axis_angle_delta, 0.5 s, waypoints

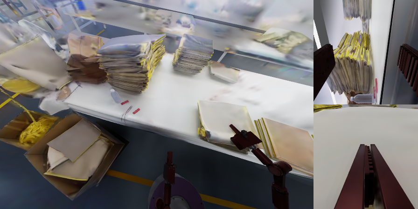R 720 -280 176, 90 34 -28, 35 -94 1, 0. L 477 192 70, 100 -4 -1, -1 0 -100, 60. Base. Camera 456 360 817, 50 -3 -87, 11 -99 9

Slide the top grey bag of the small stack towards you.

right position: -3.9 4.1 -0.1
left position: 0.4 -13.1 3.0; rotation: -0.04 0.05 -1.00 4.7
base: 0.0 0.0 0.0
